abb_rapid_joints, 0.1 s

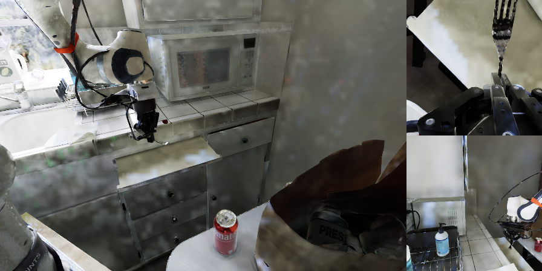R joints 12 1 -4 -144 -1 144 87, 457 65 213, 0 0 -100, 98 19 0, 5. Camera 1 -410 576, 76 42 -50, 47 -88 -3
MoveAbsJ [12.2,1.0,-4.2,-144.0,-0.8,144.3,87.0], vmax, fine, tool0;
g_MoveTo 5.3;

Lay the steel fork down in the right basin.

MoveAbsJ [13.0,-0.3,-3.7,-143.5,-1.2,142.2,87.9], vmax, fine, tool0;
g_MoveTo 0.3;
